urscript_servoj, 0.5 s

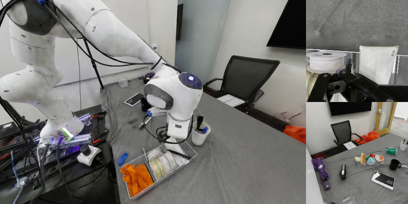R joints -28 36 -14 -102 21 126 30, 491 -372 97, -2 22 -97, 100 9 0, 84. Camera 292 -648 553, 33 75 -57, 90 -44 -6
servoj([-0.4856, 0.6304, -0.2395, -1.7772, 0.3746, 2.2037, 0.5160])
rq_move(0)

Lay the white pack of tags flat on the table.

servoj([-0.4815, 0.6468, -0.2205, -1.8099, 0.3909, 2.2521, 0.5196])
